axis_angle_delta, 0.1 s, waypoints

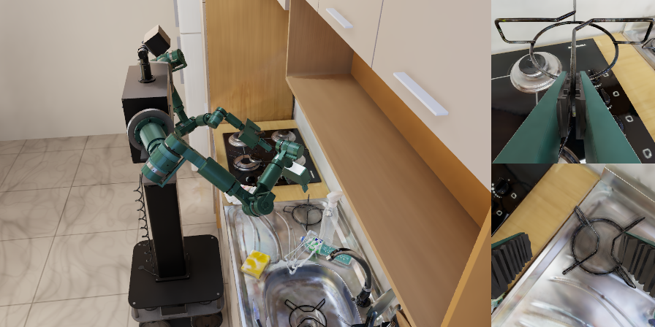R 544 -168 142, 35 30 -89, 62 -78 -2, 80. L 477 157 134, 76 -21 -62, -26 -97 2, 5. Camera 124 -1615 1273, 11 82 -56, 99 -13 0

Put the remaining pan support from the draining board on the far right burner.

right position: 1.6 -3.6 -3.4; rotation: 0.06 -0.12 -0.99 9.3
left position: 1.9 5.2 -0.2; rotation: 0.00 0.00 1.00 14.5; gripper: 0.0
